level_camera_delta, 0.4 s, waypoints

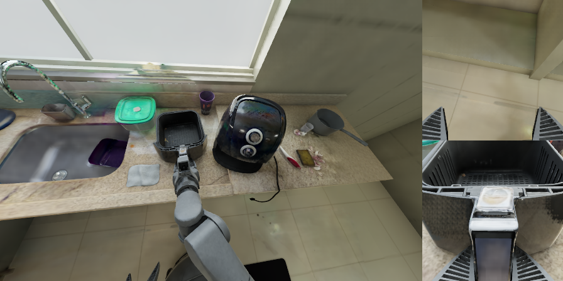R -70 604 217, -17 69 70, 97 0 23, 50. L -232 860 -246, -12 88 46, 96 -2 29, 119. Base. Camera 625, 9 86 49, 99 -10 0

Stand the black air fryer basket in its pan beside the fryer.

R502502499500500500458 L500500500 B500500500
